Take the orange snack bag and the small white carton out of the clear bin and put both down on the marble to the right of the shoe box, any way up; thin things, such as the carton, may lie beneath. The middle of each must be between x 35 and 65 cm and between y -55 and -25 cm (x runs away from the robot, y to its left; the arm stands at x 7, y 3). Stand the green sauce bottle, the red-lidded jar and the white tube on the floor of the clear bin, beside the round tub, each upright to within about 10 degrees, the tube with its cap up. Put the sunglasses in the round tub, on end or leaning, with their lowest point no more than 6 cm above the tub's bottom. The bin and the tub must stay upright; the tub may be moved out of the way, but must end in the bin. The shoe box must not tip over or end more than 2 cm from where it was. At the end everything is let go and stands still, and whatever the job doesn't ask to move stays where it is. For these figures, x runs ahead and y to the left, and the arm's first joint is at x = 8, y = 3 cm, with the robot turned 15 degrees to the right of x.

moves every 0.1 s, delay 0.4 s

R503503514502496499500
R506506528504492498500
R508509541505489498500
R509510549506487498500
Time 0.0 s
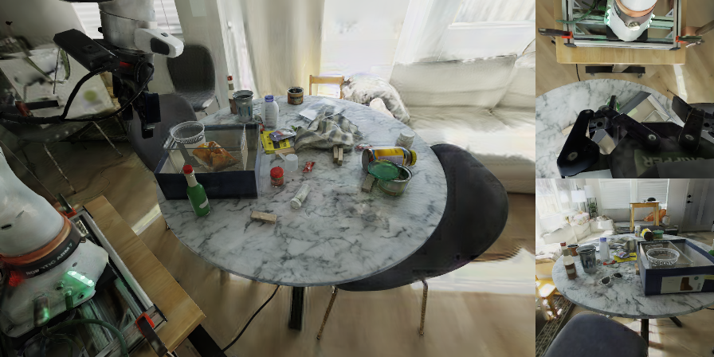C542 R422569370471595487428487568084e354479301

R511510552506486498500
R510507542505489499500
R510507542505489499500
R511507544505489499500
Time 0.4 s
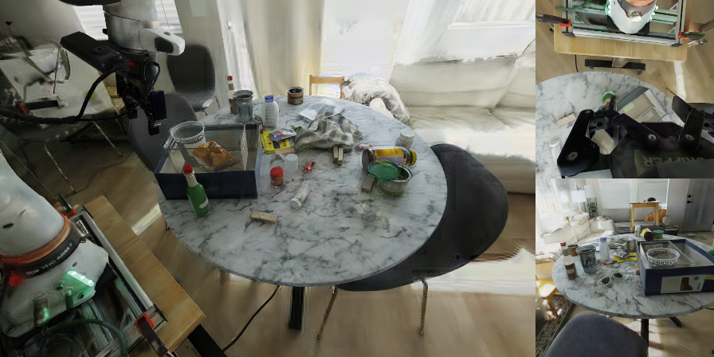C542 R423571376474596489423487563084e357478302

R511507549506487498500
R509506541505490499500
R509507543504489499500
R511507545505488499500
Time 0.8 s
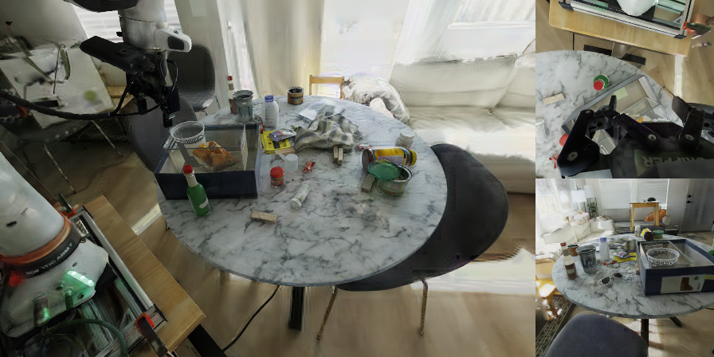C542 R425574388478597490416486553084e363475308

R512508551505487498500
R509507542504490499500
R509508543504489498500
R510508546505488498500
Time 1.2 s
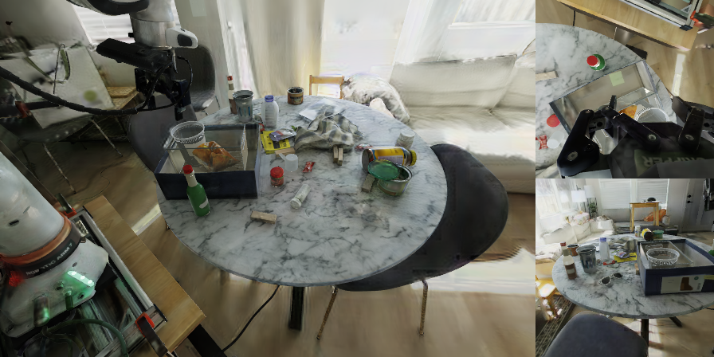C542 R427576400482598492410486542084e369474315

R511508551505487498500
R509507542504489499500
R509508543504489499500
R510508542504489498500
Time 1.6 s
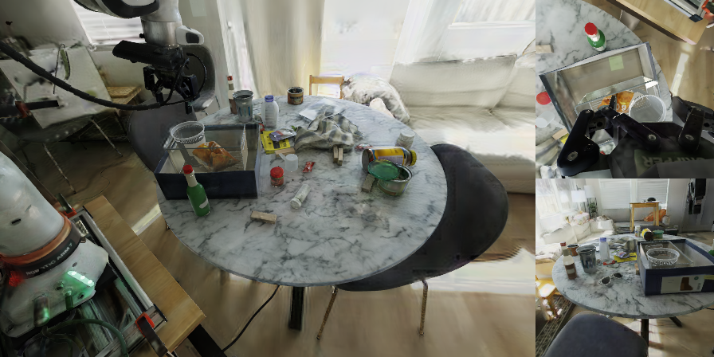C542 R430579411485599494406488531084e374473323

R510507542504489498500
R508507538504490498500
R507505532503492499500
R507504526502493499500
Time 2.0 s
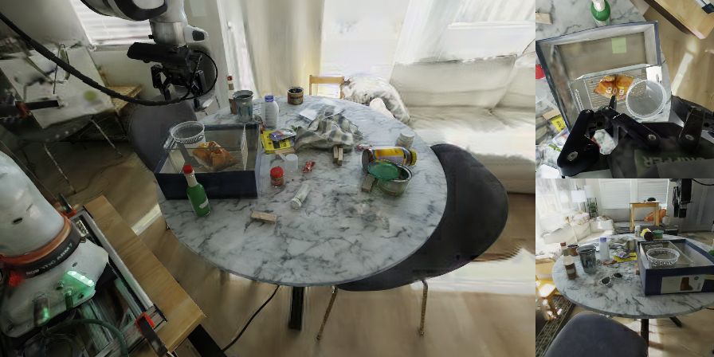C542 R432581423489599496403490520084e378473330

R506503522502494499500
R506503520502495499500
R505502518502496499500
R505502516502496499500
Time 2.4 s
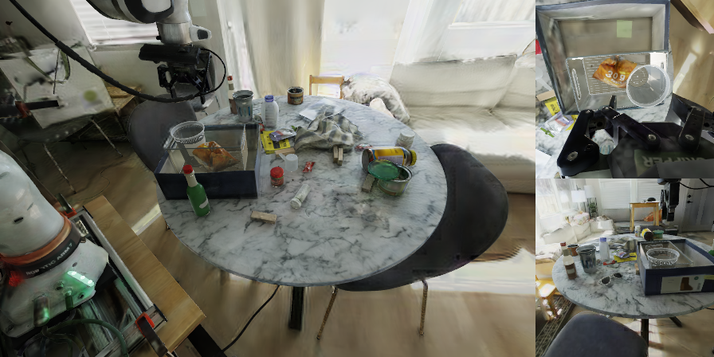C542 R433583432491600498401491511084e381474337

R505502516502496499500
R505502515501496499500
R504502513501496499500
R503501510501497499500
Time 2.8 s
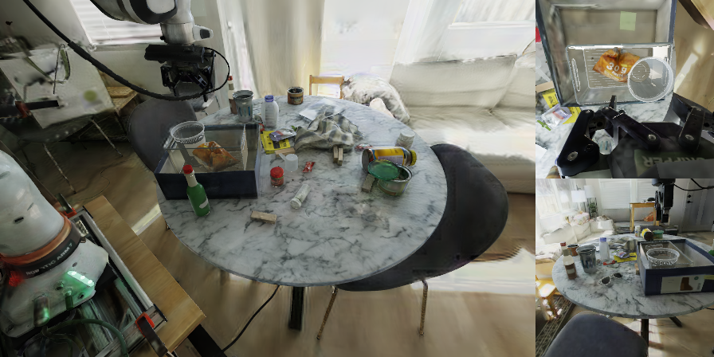C542 R434584436492600499401492507084e382475340

R503501508
R503500506
R503500505
R503500505
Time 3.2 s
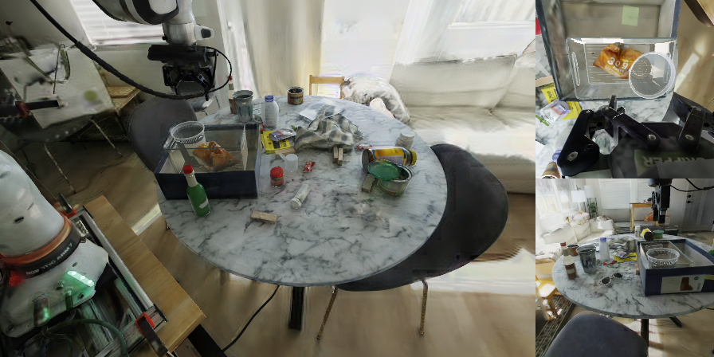C542 R435585439493600500400493505084e383475342

R503500504
R502500503
R502500502
R501500500
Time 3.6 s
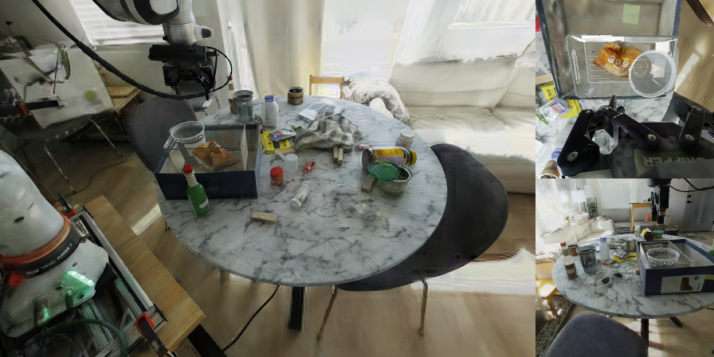C542 R435585440493600500400493504084e383475343

hold
hold
hold
R501511496500500500460
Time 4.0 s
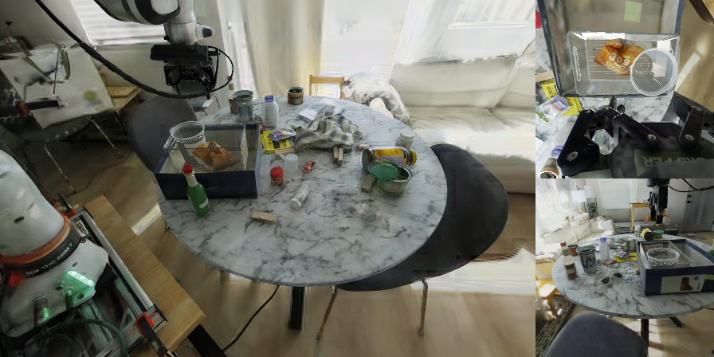C542 R435585441493600500400493503084e384475343

R501522494500500500460
R501536490500500500460
R501546486500500501467
R502544485500500501475
R502541486500501501484
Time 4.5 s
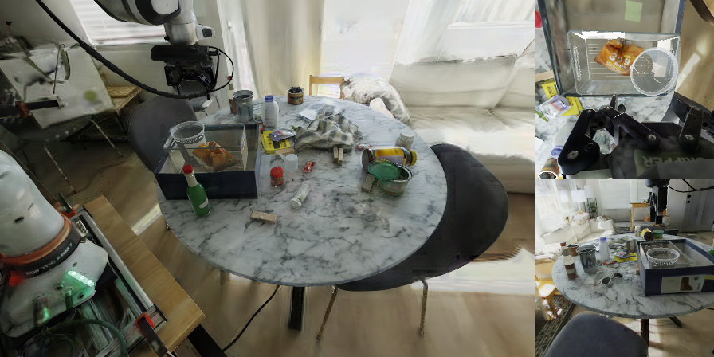C542 R436585441493600501400493503078e384476344

R502535488500501501493
R501530490
R500525491
R500520492
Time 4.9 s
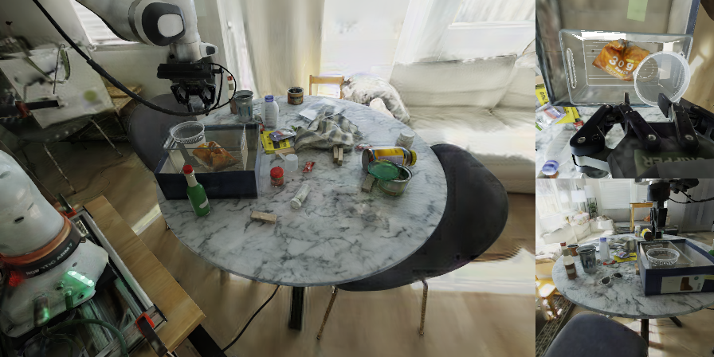C542 R436597439494600500400494502043e386477347

R500516492
R500513493
R499511494
R499511494
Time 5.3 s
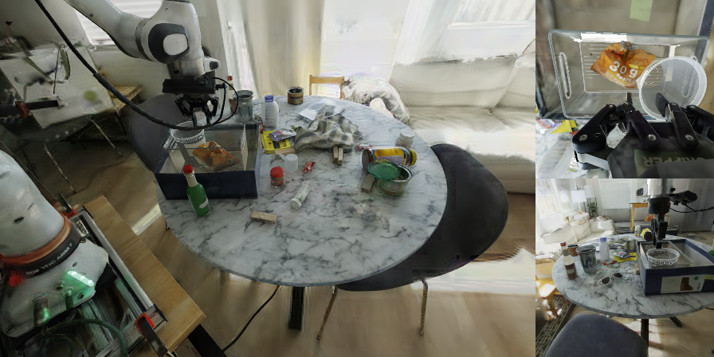C542 R437606437494600499400494502040e388478351

R499511495
R499511495
R499508495
R498505495
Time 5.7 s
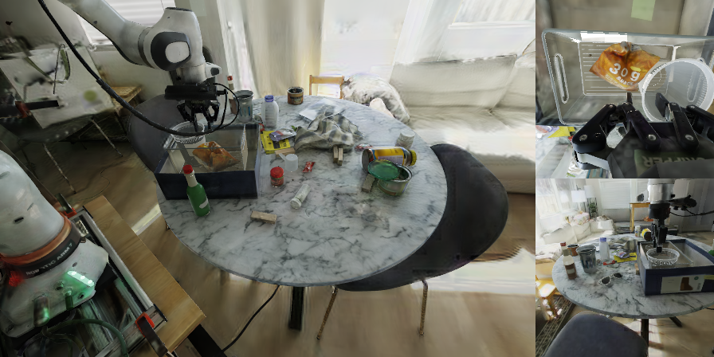C542 R437610437494600499400494501040e389479353

R498503495
R498501495
R498501495
R498501495
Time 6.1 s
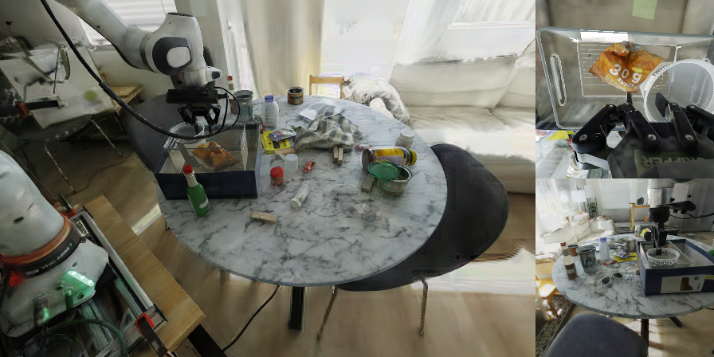C542 R437613437494600499400494501040e390480354

R499501495
R499500496
R499498497
R499497498
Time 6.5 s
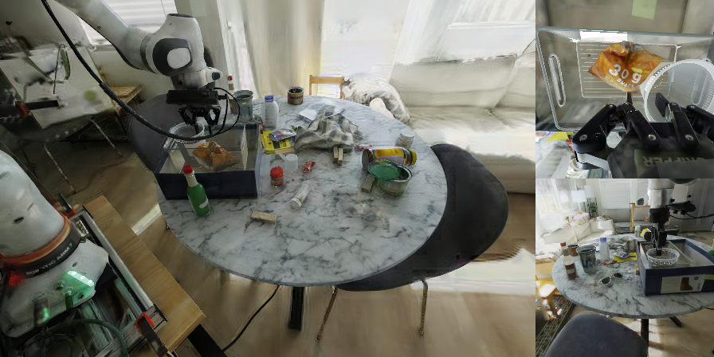C542 R437613437494600499400494502040e390480354

R499497499
R499497499
R499498499
hold
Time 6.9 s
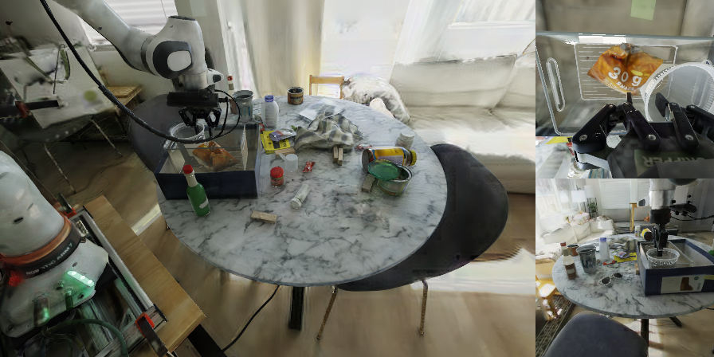C542 R437614436493600500400493503040e390480354

hold
hold
hold
hold
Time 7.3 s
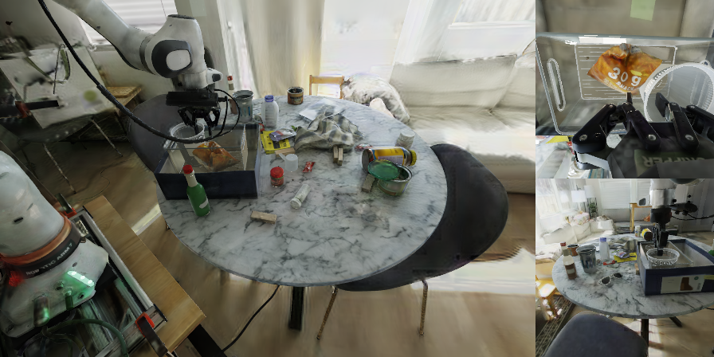C542 R437613435493600500400493503040e390480353

R500500501500500500460
R500500501500500500460
R500500501500500500462
R500500501500500500471
R500500501500500500480
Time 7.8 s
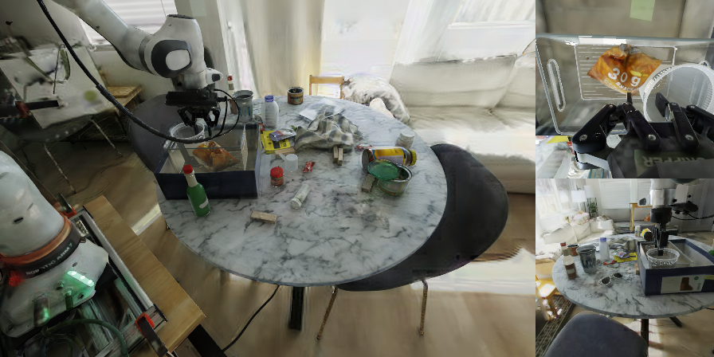C542 R437613435493600500400493503039e390479353

R500500501500500500488
hold
hold
R500502500
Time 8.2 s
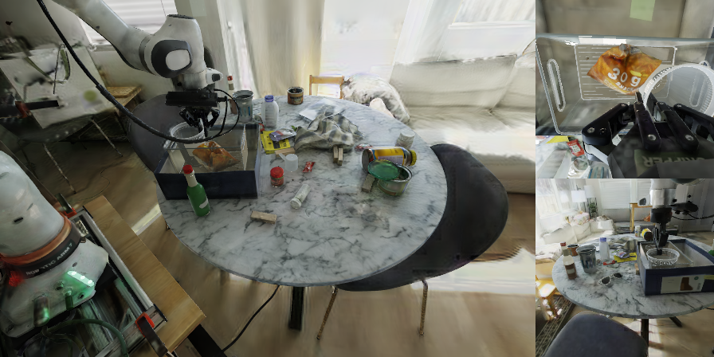C542 R437613435493600500400493503008e390479353

R500502500
R500502500
R500502500
R500502500
R500487500
R500472500
R500448500
R500426499
R500411498
R500430496
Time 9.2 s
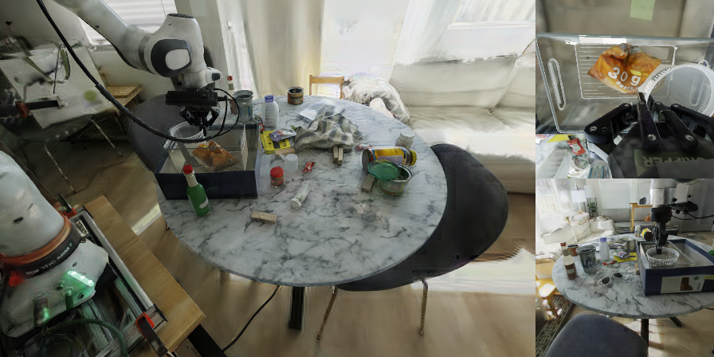C542 R437613435493600501400493503004e389479352

R501431494
R506438491
R511436490498502498496
R524449483498502498496
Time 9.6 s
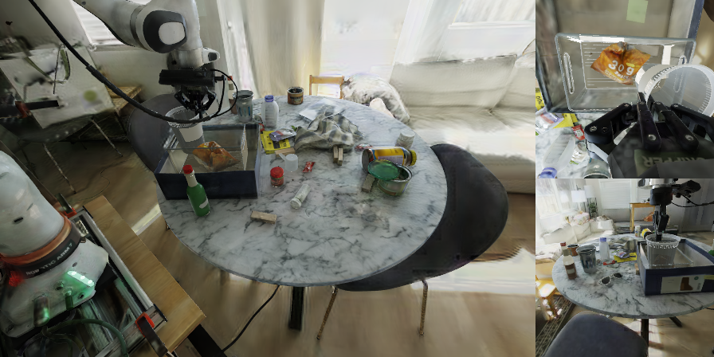C542 R436596437492600502400492501004e386476346

R534464475498502498496
R536478473497502499496
R538488469497501499496
R538492468
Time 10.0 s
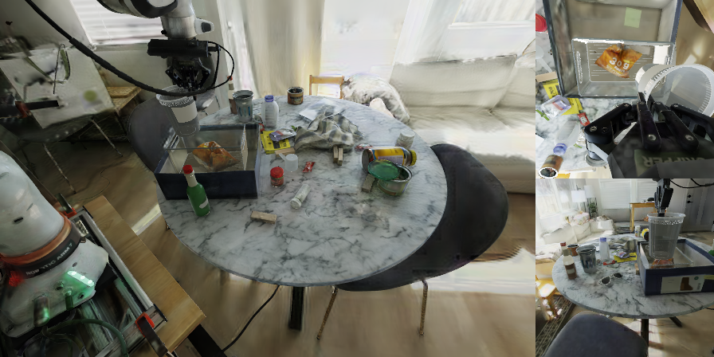C542 R437578436492600502400492501004e382474338

R539493466
R532493472
R530492469
R530492467
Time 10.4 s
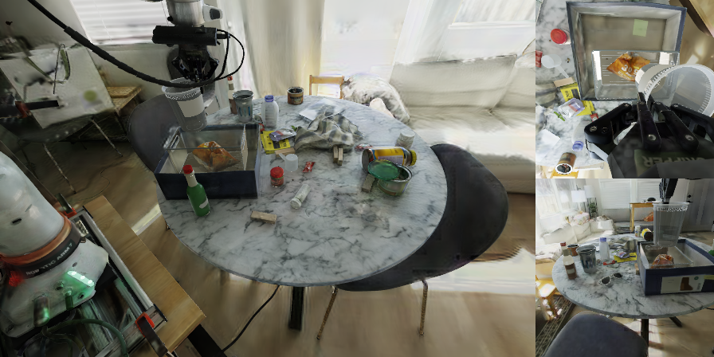C542 R446572429492600502400492503004e382474335

R532492462
R526492467
R524492463
R522492460
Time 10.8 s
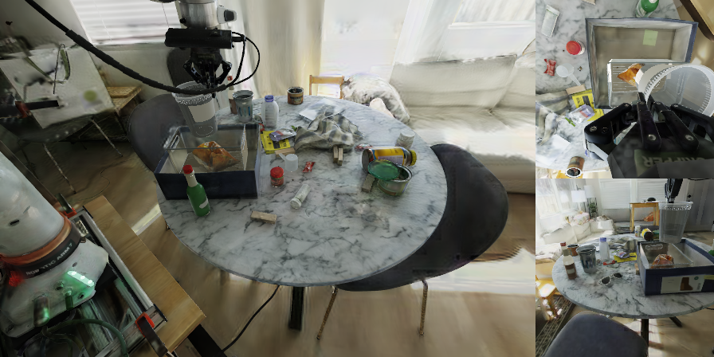C542 R456573421492600502400492503004e383474334

R522492454
R517492460
R513494457
R510495455
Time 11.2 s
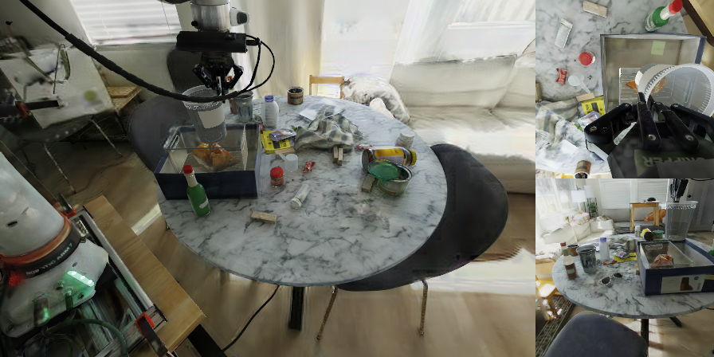C542 R464573412493600502400492503004e384474333

R509496449
R506496456
R504496454
R501497453
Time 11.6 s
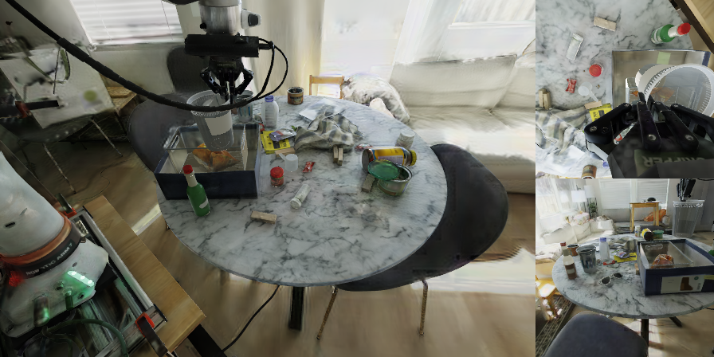C542 R471573402493600502400493503004e384474330

R501497449
R500497456
R498501456
R496507456
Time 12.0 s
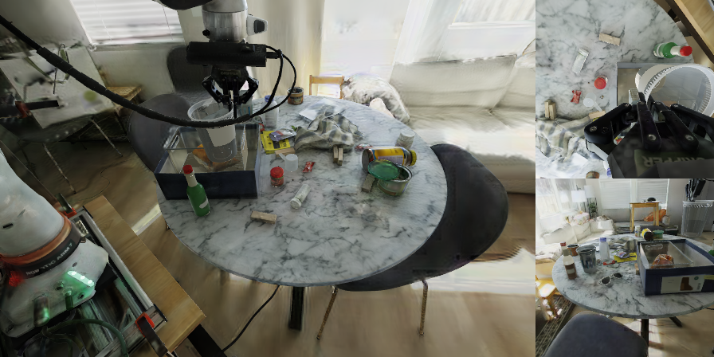C542 R474573390492600501400492503004e382473326

R495512453
R497509463
R497516468
R497523473
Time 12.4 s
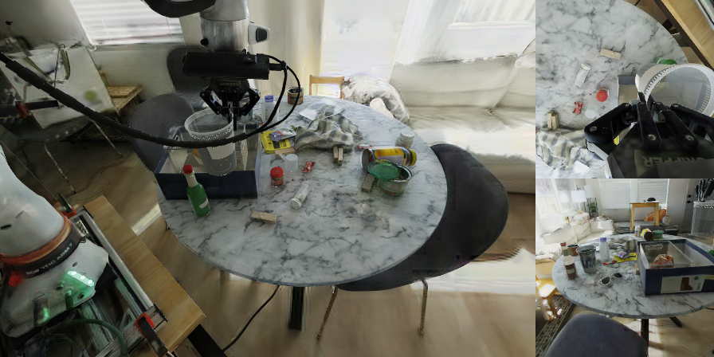C542 R474575377491600501400491503004e379473322

R497529474
R497534473
R497536473
R498538473
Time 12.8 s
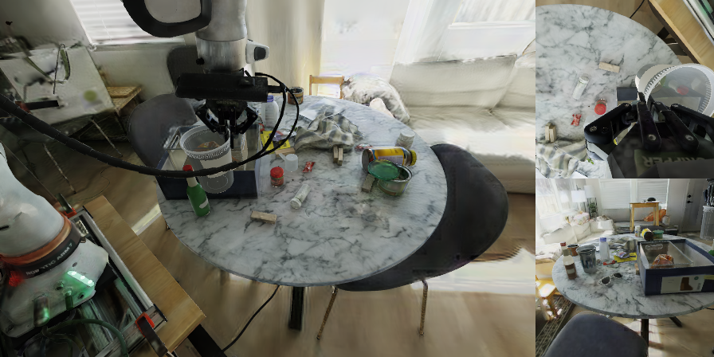C542 R473580367491600500401491503004e377473319

R501528479
R502530482
R504530485
R504531486
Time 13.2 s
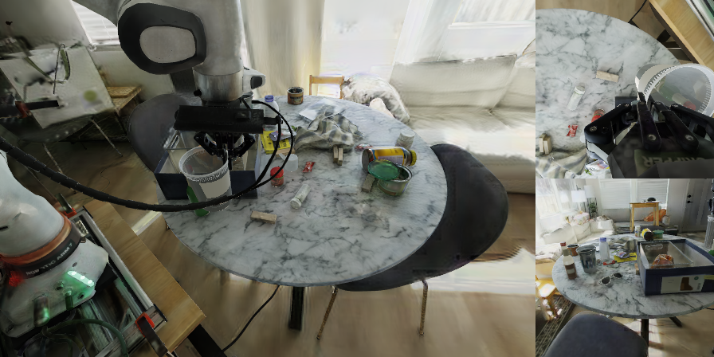C542 R471591360491600501400491503004e377473318

R504529487
R504523489
R505518492
R506514495
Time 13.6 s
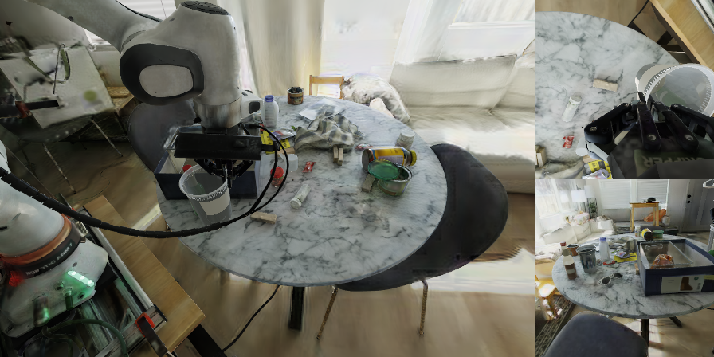C542 R470601356492600501400492503004e380473319

R506512497
R506510498
R505509499
R505509499
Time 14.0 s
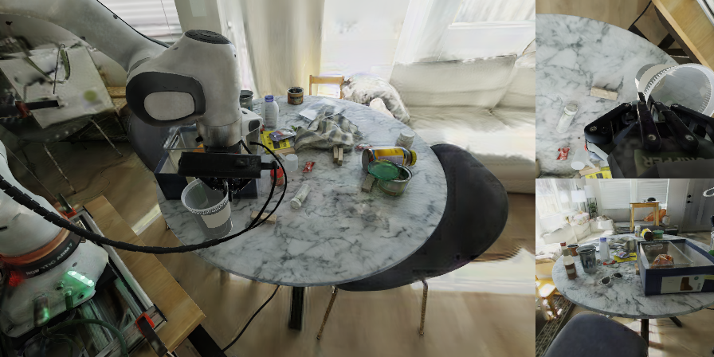C542 R469609353492600499400492503004e384473322

R505508499
R505507499
R505504500
R505501500
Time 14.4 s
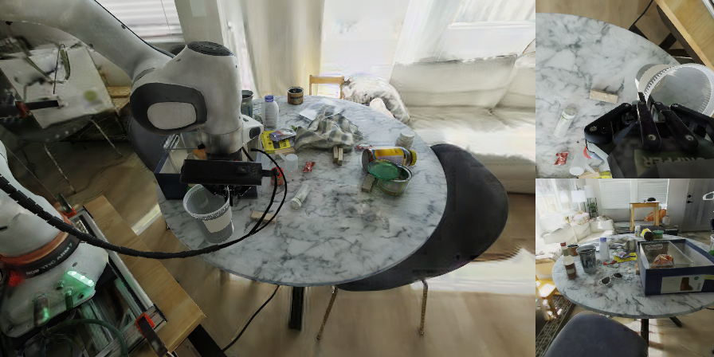C542 R469612353492600499400492503004e386474324

R505500500
R505500500
R505500500
R505500500
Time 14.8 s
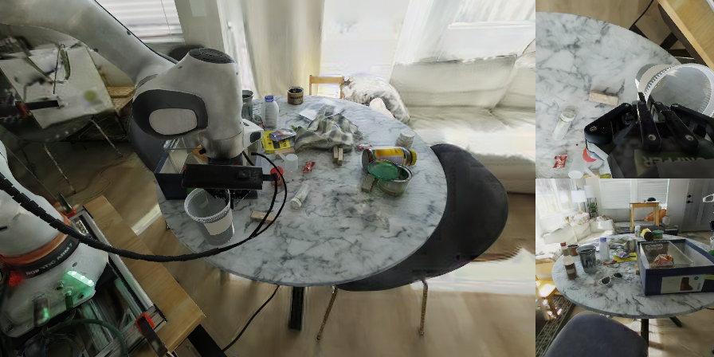C542 R469615352492600499400492503004e388474326

R505500501
R504500501
R503500501
R502500501
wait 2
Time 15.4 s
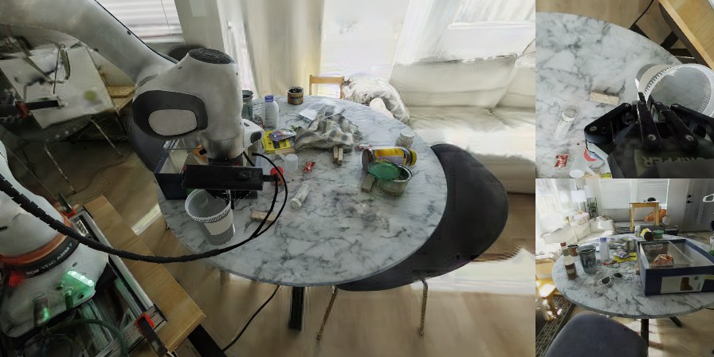C542 R470614352493600500400493503004e388474326

hold
hold
R501501500500500501526
R501501500500500501526
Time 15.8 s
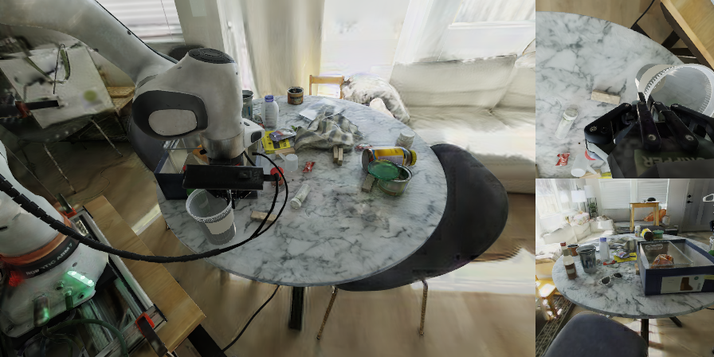C542 R470614353493600500400493503004e388474326

R500501500500500501525
R500499500499500501517
R500497500500500501508
R500496500
R499497500
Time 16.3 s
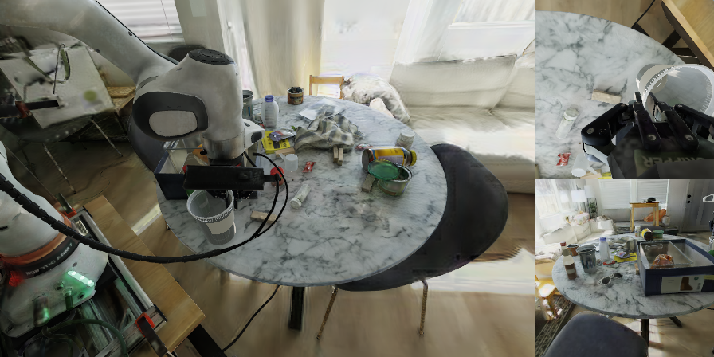C542 R471615353493600501400493503017e388474326

R497497499
R497498499
R497498499
R497498499
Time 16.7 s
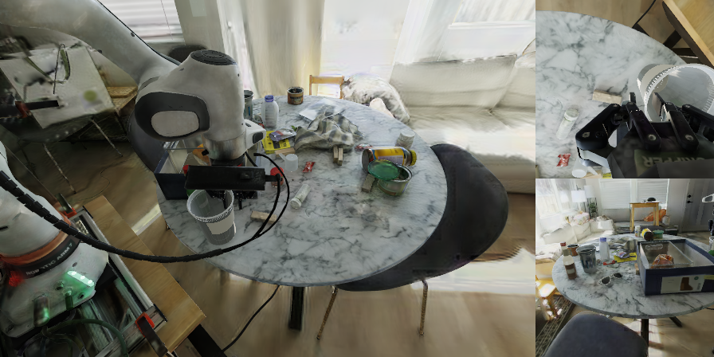C542 R471615353494600500400494503030e389474327

R498498500
R498498500
R499498500
hold
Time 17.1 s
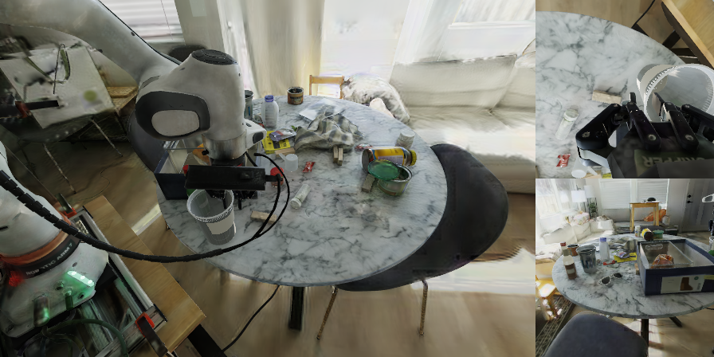C542 R471615353493600500400493503030e389474327

hold
hold
hold
hold
hold
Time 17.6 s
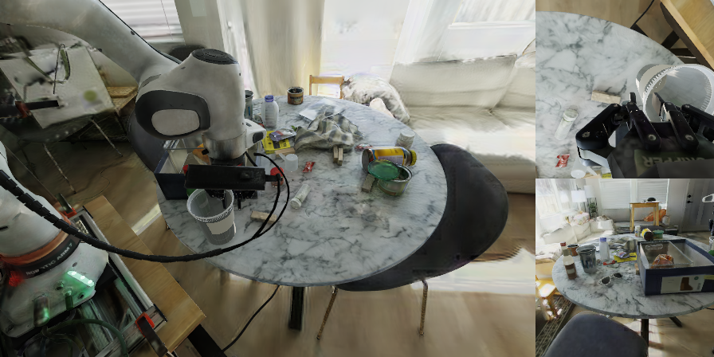C542 R471615353492600500400492503030e388474326

R498488502500500500540
R497475505499501500540
R494471518498503499540
R491471531497505498540
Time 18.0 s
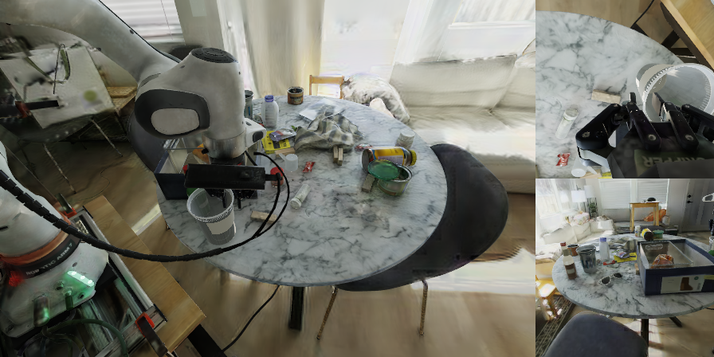C542 R471614353492600500400492503030e388474326

R490479532496506498536
R488487536495507499528
R488494539494508499520
R488497542494508499512
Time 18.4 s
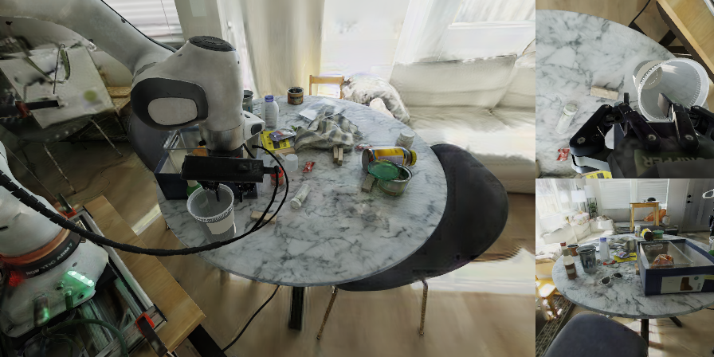C542 R469609355491600501400491504052e385474324

R491499535494507499500
R491501536494507499500
R491503538494508499500
R491505543494509499500
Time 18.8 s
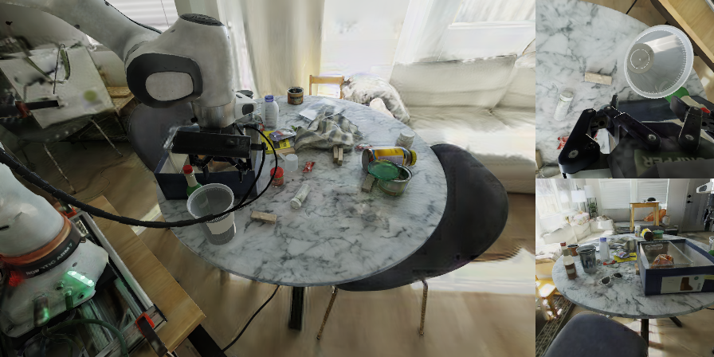C542 R465604367492600500401492510083e381473323

R493506537494508499500
R493508539494508499500
R492509541494509499500
R490510546494509499500
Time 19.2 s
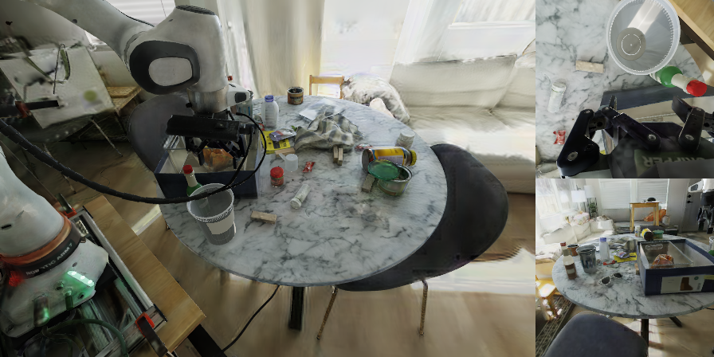C542 R461603377492600498401493516084e381473325

R492510540495508500500
R491510542495508500500
R490511543495509500500
R489511548495510500500
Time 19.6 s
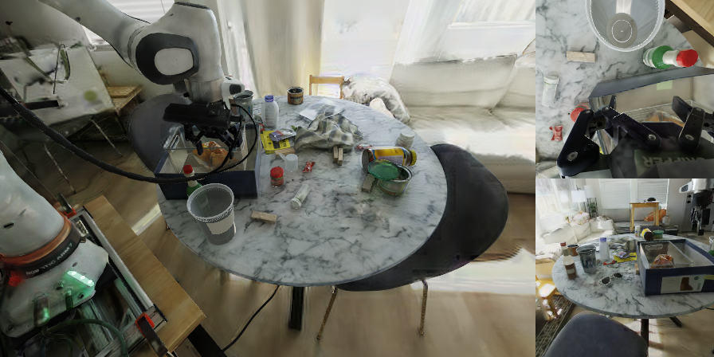C542 R457603388493600495403495522084e383473329

R490511541495508500500
R490512542495508500500
R491512541495508499500
R491511540496508499500
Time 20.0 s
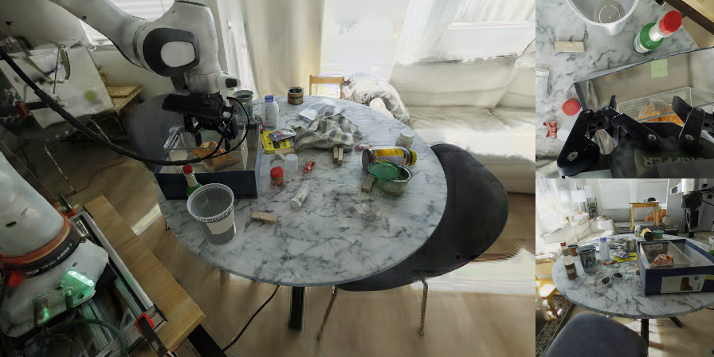C542 R453604399493600493404496528084e385474334

R491511538496507500500
R492511531496506500500
R494511526496506500500
R495511523497506500500
